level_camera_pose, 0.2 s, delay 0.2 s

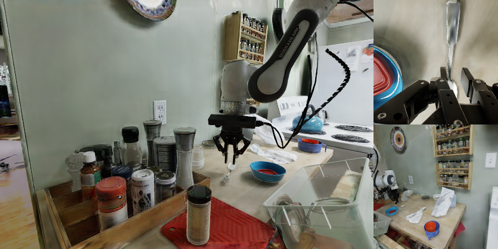R 164 254 628, 0 100 0, -91 0 42, 25. Camera 307, 0 19 98, 100 -1 0
R541564407500600500409500542025

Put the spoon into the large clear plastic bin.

R541570407501600500409501541024
